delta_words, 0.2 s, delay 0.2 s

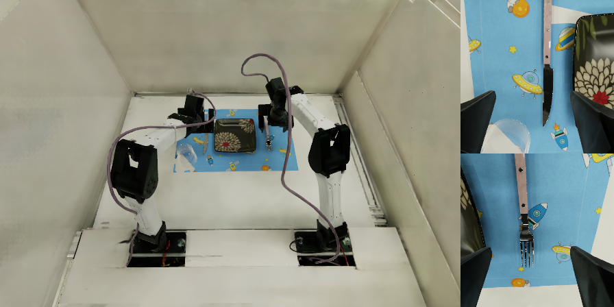R 196 767 576, 1 95 33, 100 -1 0, 93. L -136 753 571, 2 73 69, 100 -1 -2, 94. Camera 853, 0 86 50, 100 0 0

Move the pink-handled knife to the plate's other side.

R right 1 up 29 near 8 tipaway 2 ccw 1 open 1 L left 5 up 14 near 2 tipaway 1 ccw 1 tipleft 1 open 1
